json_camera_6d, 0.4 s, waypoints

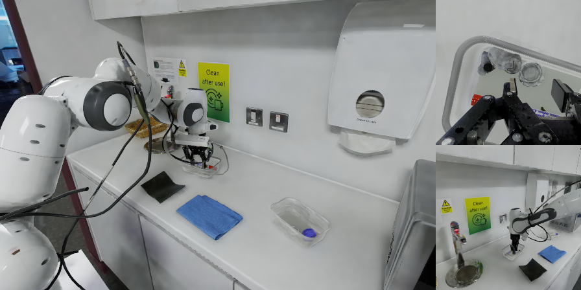R -86 94 1081, 1 91 41, -97 -10 24, 46. Camera 574, -2 -90 -43
{"arm": {"position": [-0.086, 0.094, 1.081], "rotation": [-0.255, 0.393, -0.883, -0.967, -0.099, 0.236], "gripper": 0.046}}

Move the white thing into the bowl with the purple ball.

{"arm": {"position": [-0.084, 0.107, 1.087], "rotation": [-0.255, 0.414, -0.874, -0.967, -0.091, 0.239], "gripper": 0.046}}
